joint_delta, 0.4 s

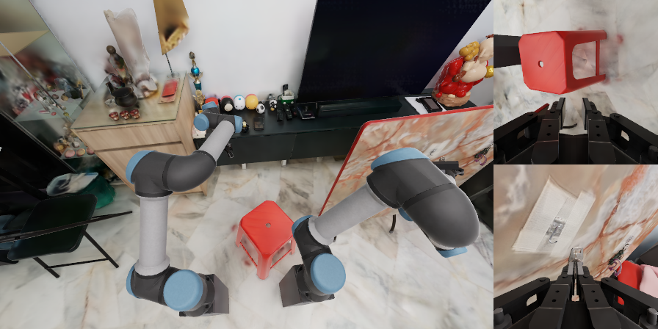R joints -263 -64 114 -212 -55 -46, 352 -873 475, 66 -71 -26, -50 -67 55, 2. L joints -198 -49 64 -86 -113 227, 653 72 333, -41 -28 -87, 77 40 -50, 21. Camera -91 23 1173, 62 -4 -79, -9 -100 -3

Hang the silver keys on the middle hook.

R516512483503485506498 L500500500500500500499
